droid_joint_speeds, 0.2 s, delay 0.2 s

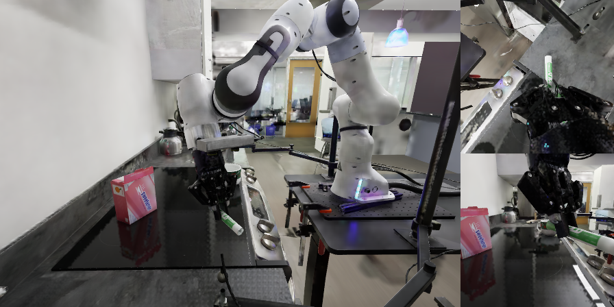R joints 10 26 17 -111 19 130 64, 507 329 146, -23 32 -92, 80 60 1, 18. Camera 490 814 433, -1 -96 -27, -100 1 0

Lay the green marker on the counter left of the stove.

[0.06, 0.24, 0.04, 0.16, 0.09, 0.11, 0.01, 1.00]
